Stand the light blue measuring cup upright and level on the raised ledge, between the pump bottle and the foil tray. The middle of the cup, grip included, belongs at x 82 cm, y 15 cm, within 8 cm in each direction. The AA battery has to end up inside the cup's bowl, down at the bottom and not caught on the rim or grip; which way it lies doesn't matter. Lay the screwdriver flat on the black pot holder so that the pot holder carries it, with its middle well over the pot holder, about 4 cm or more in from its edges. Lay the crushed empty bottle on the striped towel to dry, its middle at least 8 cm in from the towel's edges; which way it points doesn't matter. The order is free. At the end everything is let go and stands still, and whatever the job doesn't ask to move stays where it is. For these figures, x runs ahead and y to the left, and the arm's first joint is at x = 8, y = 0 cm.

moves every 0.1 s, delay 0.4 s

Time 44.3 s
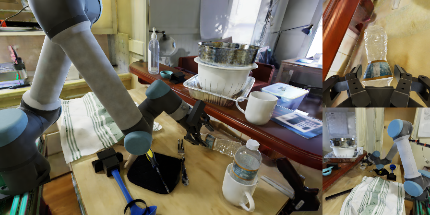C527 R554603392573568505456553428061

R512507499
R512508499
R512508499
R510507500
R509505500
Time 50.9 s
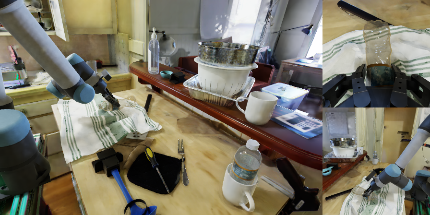C527 R446603460554580526544500410045

R500502499500500500535
R500501500500500500535
R500501500499500500528
R500501500499500500516
hold
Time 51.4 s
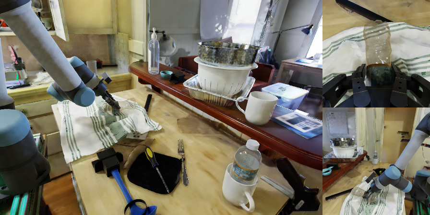C527 R446606460554580526544500410048

hold
hold
hold
hold
hold
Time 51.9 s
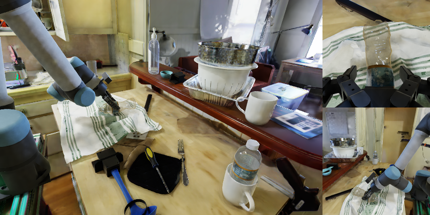C527 R446607459554580526544500410080

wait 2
R500477500
R500454500
R497436498501500500506
R494435496501500499506
R487438491501500499505
R483441488
R487464491
R495483497
hold
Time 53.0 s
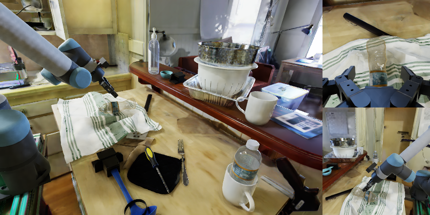C527 R445586458554580526544499410085

hold
hold
hold
hold
hold
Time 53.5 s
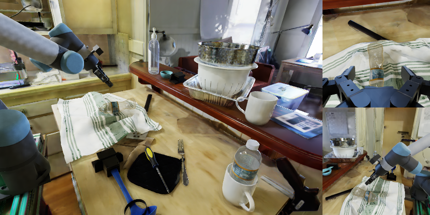C527 R441574456554580526544499410085

hold
hold
hold
hold
hold
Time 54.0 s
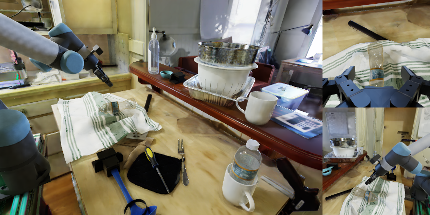C527 R441574456554580526544500410085

hold
hold
hold
hold
hold
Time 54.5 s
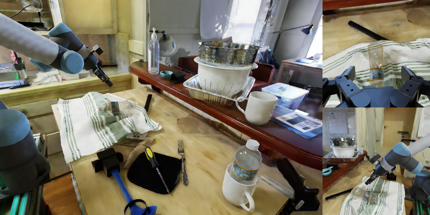C527 R441574456554580526544500410085

done
